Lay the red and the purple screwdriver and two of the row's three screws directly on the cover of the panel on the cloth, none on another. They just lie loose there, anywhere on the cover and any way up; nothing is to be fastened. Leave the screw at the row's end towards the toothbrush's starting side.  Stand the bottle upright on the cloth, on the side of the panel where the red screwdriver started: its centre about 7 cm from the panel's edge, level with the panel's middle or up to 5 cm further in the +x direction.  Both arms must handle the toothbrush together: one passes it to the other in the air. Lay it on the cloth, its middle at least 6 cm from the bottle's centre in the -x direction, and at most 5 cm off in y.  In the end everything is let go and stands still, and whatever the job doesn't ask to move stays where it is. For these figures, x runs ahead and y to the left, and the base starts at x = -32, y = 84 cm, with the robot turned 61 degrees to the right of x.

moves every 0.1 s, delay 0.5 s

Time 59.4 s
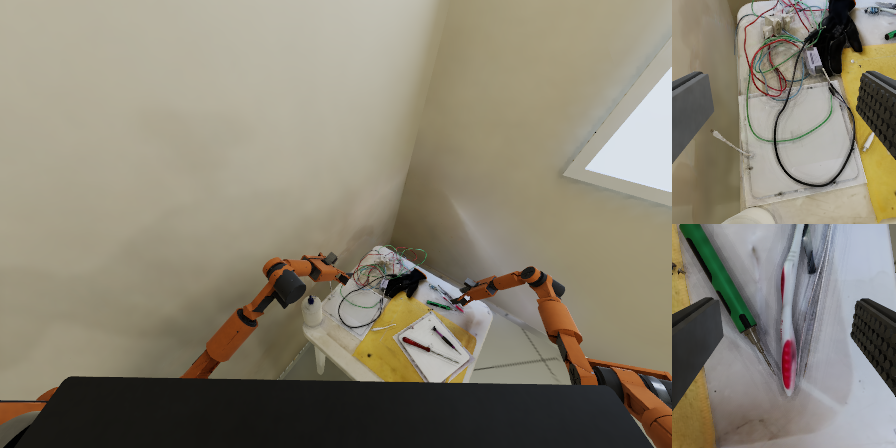C544 R625726376477594526576501565059e625632281 L504667372551571549569500428073e420643276 E500545

R497505503496502497488
R498504503497502497492
R498503503497501497500
R498504502497501498500
R498504502
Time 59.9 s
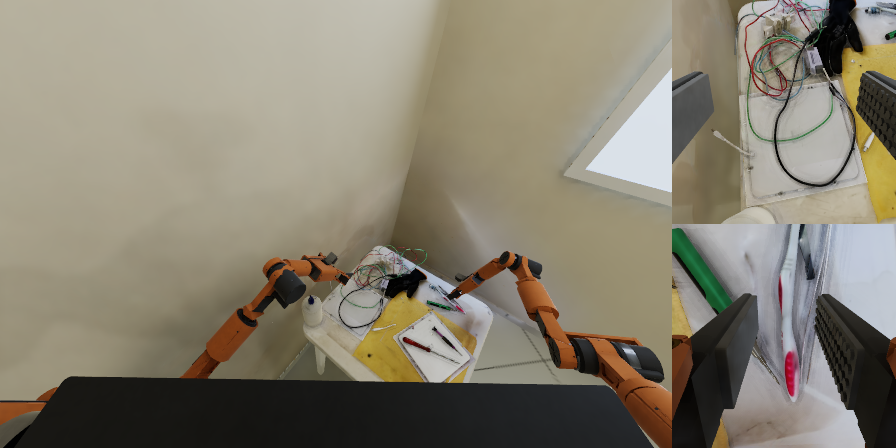C544 R623728378488598514580501560030e619627292 L504667372551571549569500428073e420643276 E500545

R499504501
R500505500499500499500
R500505501
R499504501
R499504501
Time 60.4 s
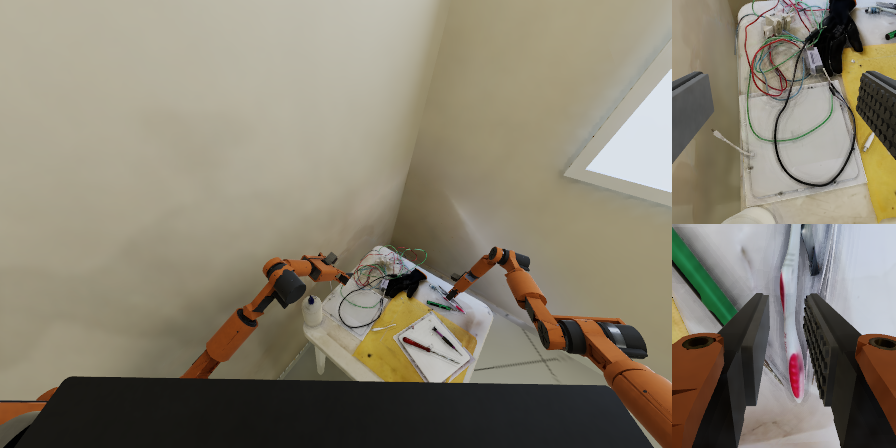C544 R622730378493599509582501558019e616623299 L504667372551571549569500428073e420643276 E500545

R499504501500501499500
R499504500
R500503500
Re499496505
Re499496504
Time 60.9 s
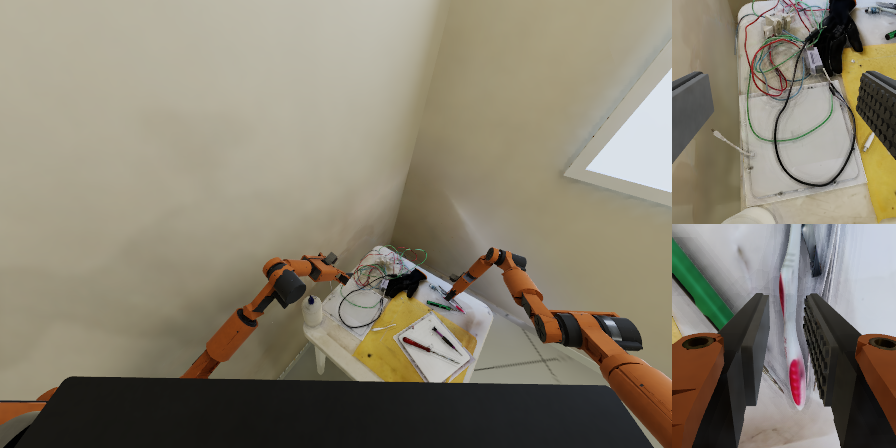C544 R622733379494600507582501557019e615622302 L504667372551571549569500428073e420643276 E500545

hold
hold
hold
R499502499e499497504
R498504499e498497504
